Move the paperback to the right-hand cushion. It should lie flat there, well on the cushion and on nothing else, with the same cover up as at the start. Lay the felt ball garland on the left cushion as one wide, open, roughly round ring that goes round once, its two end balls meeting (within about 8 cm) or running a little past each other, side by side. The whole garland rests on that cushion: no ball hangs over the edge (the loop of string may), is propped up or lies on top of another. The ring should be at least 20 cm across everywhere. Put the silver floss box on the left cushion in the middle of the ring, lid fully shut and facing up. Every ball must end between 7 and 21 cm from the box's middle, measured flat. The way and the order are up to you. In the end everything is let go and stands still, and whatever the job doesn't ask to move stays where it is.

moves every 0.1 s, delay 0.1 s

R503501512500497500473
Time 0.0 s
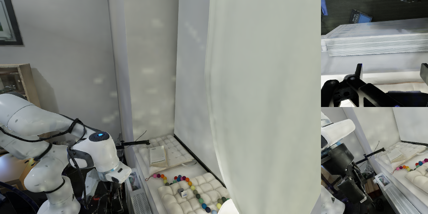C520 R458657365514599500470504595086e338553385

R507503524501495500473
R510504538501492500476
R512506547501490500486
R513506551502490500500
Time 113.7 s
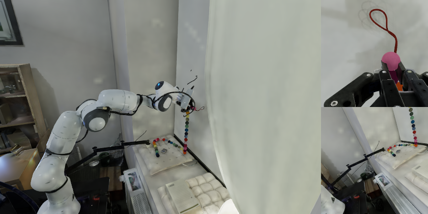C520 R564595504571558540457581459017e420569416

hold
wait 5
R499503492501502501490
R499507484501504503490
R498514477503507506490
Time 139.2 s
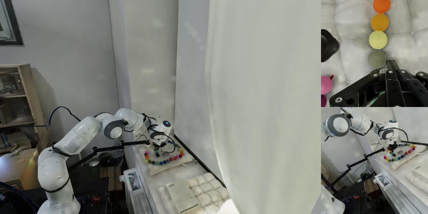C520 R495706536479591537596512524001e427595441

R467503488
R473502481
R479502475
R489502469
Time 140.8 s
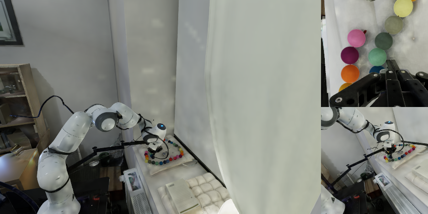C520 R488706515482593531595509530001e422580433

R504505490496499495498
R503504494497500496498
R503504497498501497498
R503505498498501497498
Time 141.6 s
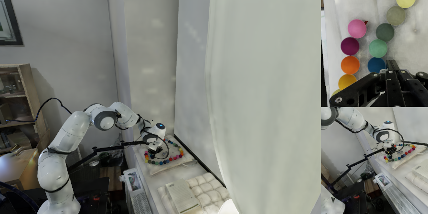C520 R488706512485595528595506532001e420579434

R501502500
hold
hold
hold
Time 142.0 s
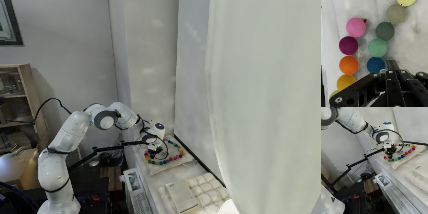C520 R489707512486595527595504532001e420579434

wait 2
R502490502
R505481503
R497470497499500500498
R488463490497499500498
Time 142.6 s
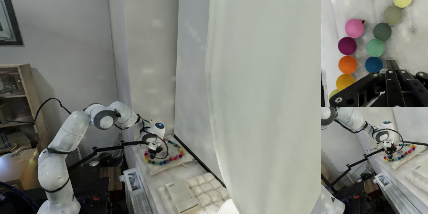C520 R490705513488595528595503531001e419577434

R473471479494497499498
R462482470491495498498
R454492464490495498498
R453497462490495497498
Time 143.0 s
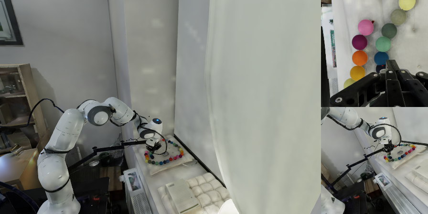C520 R485697508489597524594502533001e413571431

R455499462490495495498
R458498464491495495498
R462503468492496495498
R467507471493496495498
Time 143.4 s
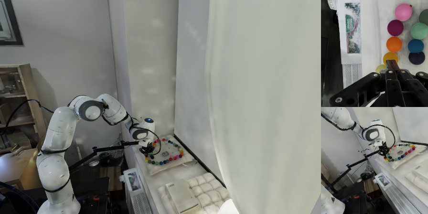C520 R473698498492599514593502537001e406564428

R478516480496497496498
R488524487497498498498
R498526494
R505526499
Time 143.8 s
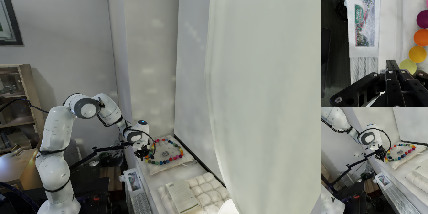C520 R465702492494599510592501539001e402561427

R508521503
R512515506
R516509508
R516505509
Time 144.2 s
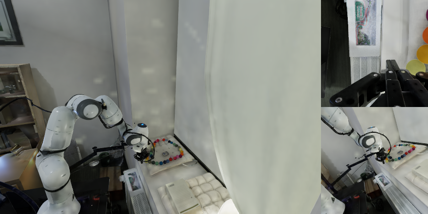C520 R465707491495599509592502539001e404563428

R518504510
R518505509
R518505509
R518506509
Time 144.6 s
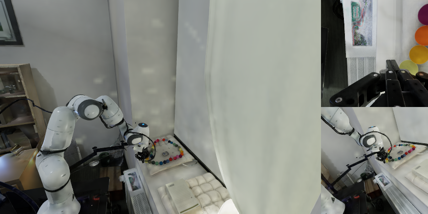C520 R467706492496599510592500539001e404563429

R518506508
R517506508
R514505506
R511505505499498502498
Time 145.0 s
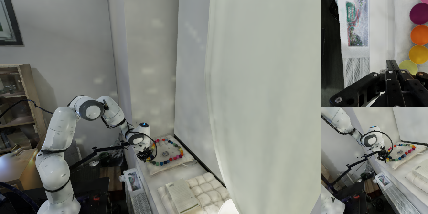C520 R470706494497599510592499538001e405564430

R509505503499498502498
R507505503499498502498
R507505502499497502498
R507504503499497502498
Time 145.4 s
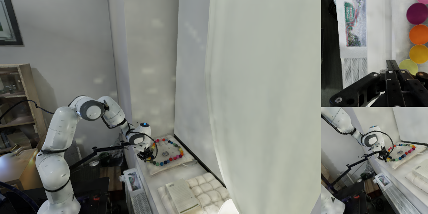C520 R471707494497599510592499538001e406565430

R506504503499497502498
R505503502
R502502502
R500501502
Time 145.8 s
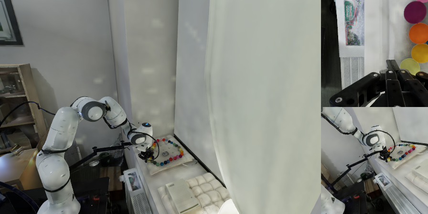C520 R473708494495599509592501540001e407566431

R498500501
R498499500
R498499499
R499499499
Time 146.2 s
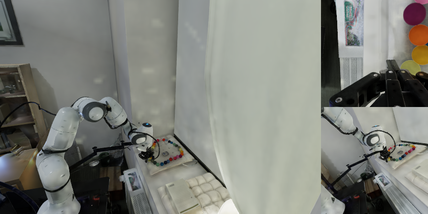C520 R473708495495599509591501541001e408567431

R499499499
R499499499
R499499499
R499499499
R499499499
R495492498
R492486496
R493471497
R494458497500499499498
R500459500500493498540
R506466502499487497540
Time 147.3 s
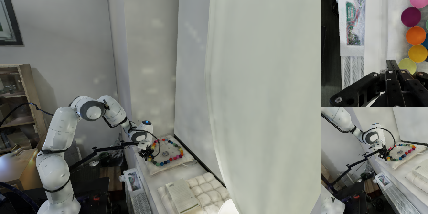C520 R473702496495599509591501542003e406565429

R512480505499481497540
R518491508498477497540
R523497511499475497538
R526501514499474497529
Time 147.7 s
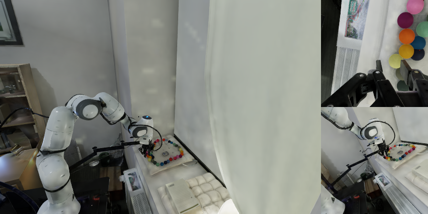C520 R476694496497600507581498559037e404562427

R528503517499474497520
R528504518498474496510
R528504519498474496500
R528504519499474497500
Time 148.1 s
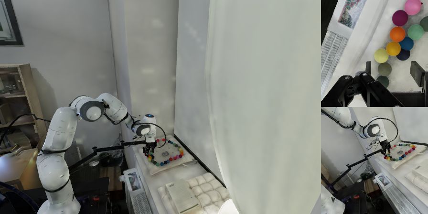C520 R482693499499600505563496578062e408565429

R528504519499473497500
R529504518499473497500
R529504518499473497500
R528504519499473497500
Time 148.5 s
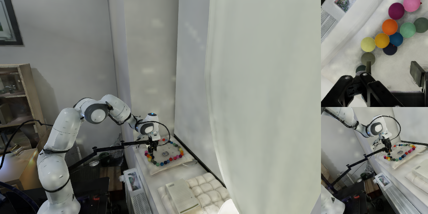C520 R489693503502600504539495592061e412569431

R527504520499473496500
R527504520498473496500
R527504520498474496500
R527504520498474497500
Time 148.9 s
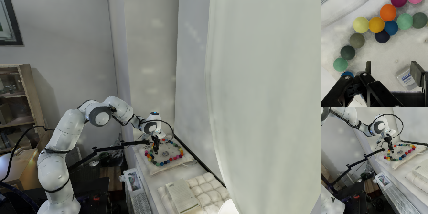C520 R496693507505600504513496599061e415573432

R527504520499473497500
R528504520499473497500
R527505520499474497500
R525505519499476497500
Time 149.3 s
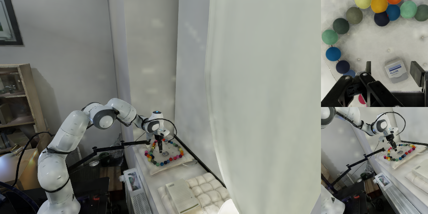C520 R503692511507600504486497599061e419578434

R520505517499480498500
R517505516499483498500
R514505515500486498500
R512505514500487498500
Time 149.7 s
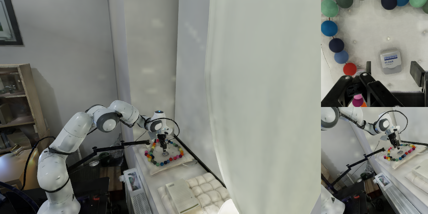C520 R509692514509599505467499594061e422582435

R511505513500488499500
R508505511500491499500
R509505511500491499500
R509505512500490499500
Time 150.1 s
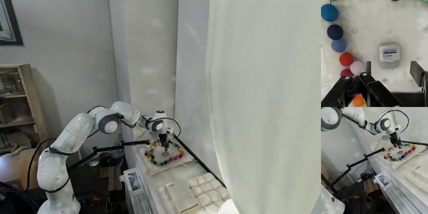C520 R512692515510599505457499590061e424584435

R507505511500492499500
R504505510500495499500
R502505508
R500505508
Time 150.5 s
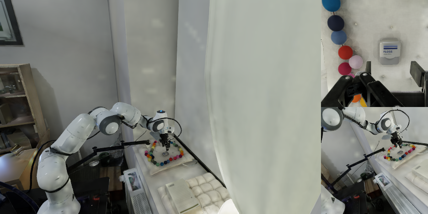C520 R513692516511599506452500588061e425585435

R500505508
R500505508
R500504507
R501503505
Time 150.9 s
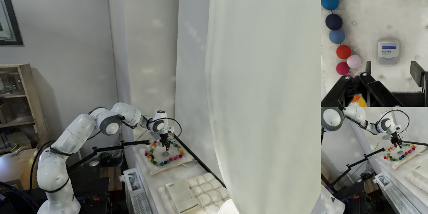C520 R513693517511599506451500587061e425586436

R501502503
hold
hold
hold
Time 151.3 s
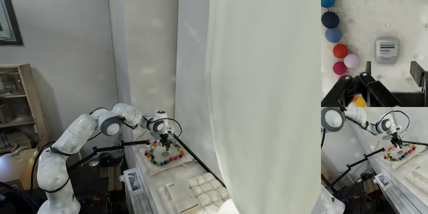C520 R513693518511599507451500587061e426587436

R500499498
R500499498
R500499498
R500499498
R499499498
hold
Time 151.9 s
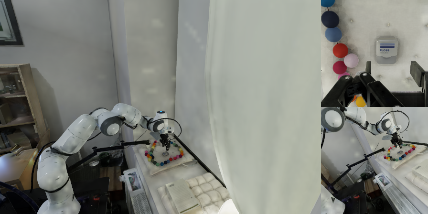C520 R514693518511599506451500587061e426587437

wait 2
R500510500
R501519501
R501521501
R503525503
R505524504
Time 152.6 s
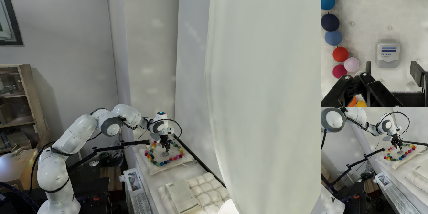C520 R513697517510599505451501587061e426589437

R507522506
R508519507
R509517508
R509515508
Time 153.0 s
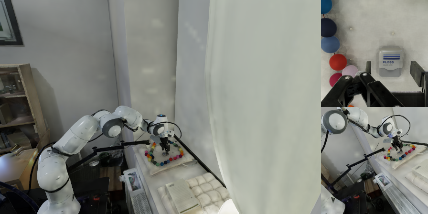C520 R513702517509600504451501587061e427591438

R509514508
R509514508
R508514508
R508512507
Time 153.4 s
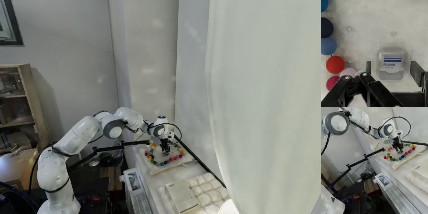C520 R513705517509600504450501587061e428593439

R507509507
R507506507502500498460
R507504506502500498460
R507504506502500498460
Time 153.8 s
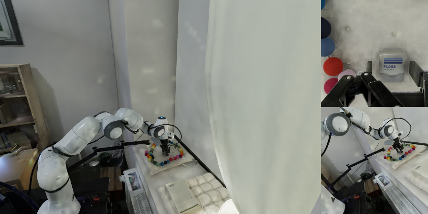C520 R513707518509600504450501587054e428595439

R506504505502500498460
R505505505502500498460
R504504504501500499460
R502504502501501500460
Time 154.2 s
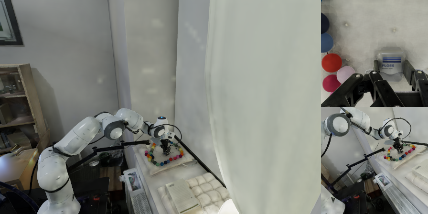C520 R515706519510599505450501587040e428595439

R501504501
R500504500
R499504500
R499504500
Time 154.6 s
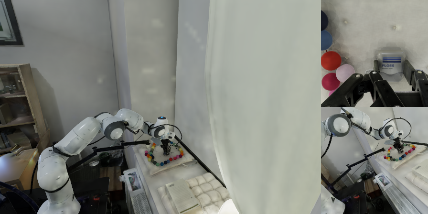C520 R515707519511599506450500587040e428596440

R499504500
R499504500
R499504500
R499504500
R498504500
R498504500
R498504500
R498504500
R498504500
R498504500
R498504500
R498504500
R498504500
R497496502
R496489505
R492489514
R489489521
R489490521
R489492519
R490493515
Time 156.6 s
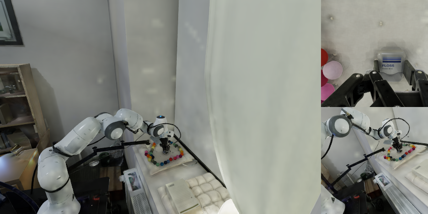C520 R513706525512599507450500586040e428597441

R492493511
R492492509
R493493506498502502490
R494496503498502502490
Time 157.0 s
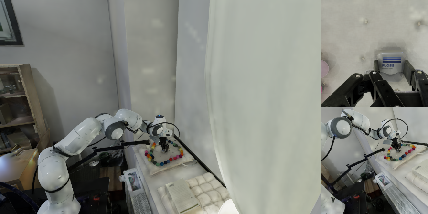C520 R512706529512599508450499586040e427599443

R495498501498502502490
R495501499498502502490
R495503498498501502490
R495503498498501502490
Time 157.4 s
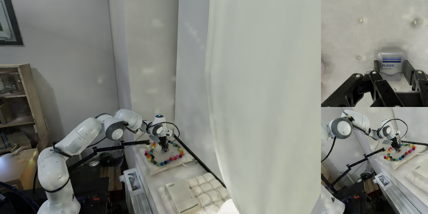C520 R511706530512599508450499586040e427600444

R495502498498501502490
R495502498498501502490
R494502497498501502490
R494502497498501502516
R494502497498501502516
R494502497498501502516
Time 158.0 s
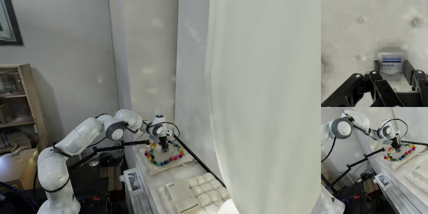C520 R511707530512599508450499586042e427600444

R496500498498501501511
R499494499
R500493500
R501493500
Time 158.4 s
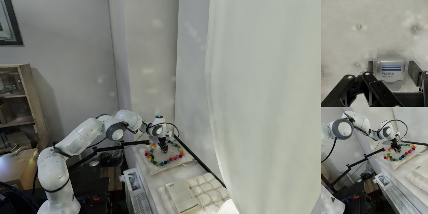C520 R510709530510599506450500587056e427601445

R501494499
R501495499
R500496499
R499497498
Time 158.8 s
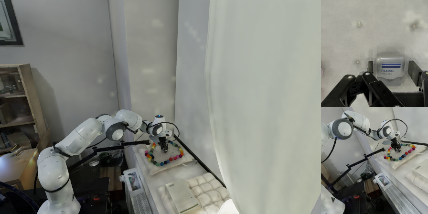C520 R510708530511599506450500587056e427601445

R499498498
R499498498
R498499498
R498500498
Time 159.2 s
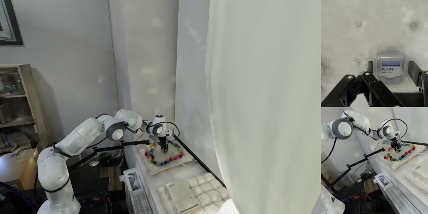C520 R510707530511599506450500587056e427600445

R498500498
R498501498
R498501498
hold
hold
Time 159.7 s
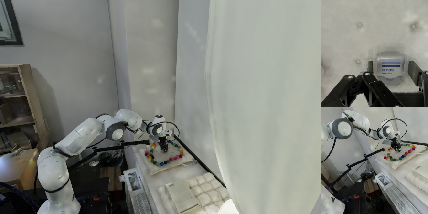C520 R510707530511599506450500587056e427600444

hold
hold
hold
hold
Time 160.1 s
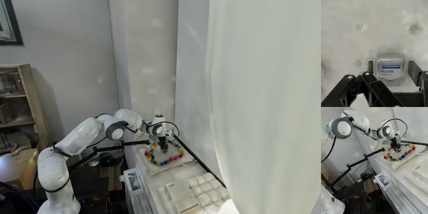C520 R510707530511599505450501587056e426599444

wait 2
R500489501
R499477500
R497464499
R494455497500501501500
R489446493500502503530
R485441491500502504530
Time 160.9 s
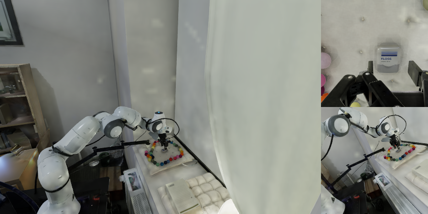C520 R511697530513599506451501587057e425594443

R481434489500503506527
R478429489500504507518
R476426489501504508508
R475425490502504508500
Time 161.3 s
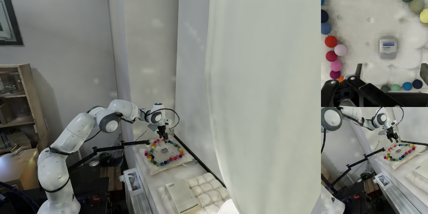C520 R509678527512599504453502588086e421584439

R475425490502504508500
R476426490502504508500
R477426492502504508500
R478426494503504508500
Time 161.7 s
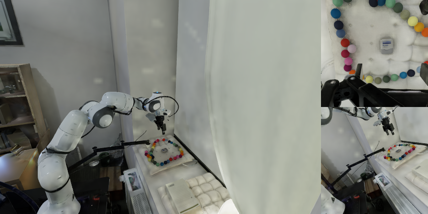C520 R504654522508600503457501590086e416575434

R481427497503504508500
R482430498504504508500
R486443501504503508500
R489456504504502507500
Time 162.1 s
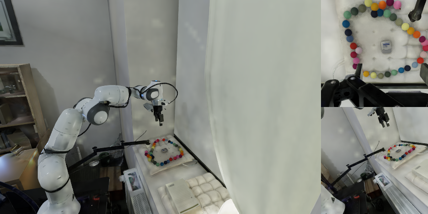C520 R499632517505600502462500592086e412569431

R493475507504501506500
R496489510504500505500
R497497511504499505500
R497500512504499505500
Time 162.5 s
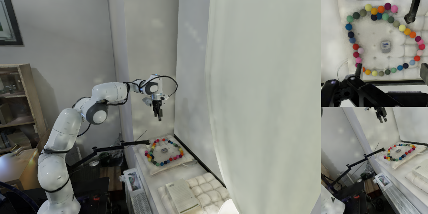C520 R498624516503600502464499593086e411568430

R497500512504499505500
R498500512504499505500
R500499510503499503500
R503498508502499502500
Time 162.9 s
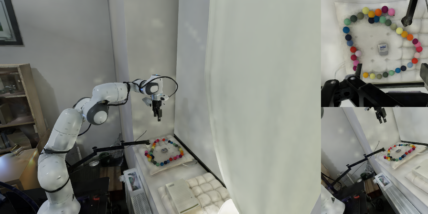C520 R496624517500600503464497593086e412569431

R503496505
R502495503
R501496501
R500498500
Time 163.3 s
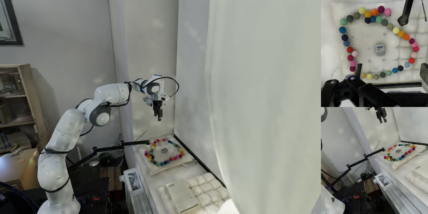C520 R497624519498600505464495593086e414572432

hold
hold
hold
hold
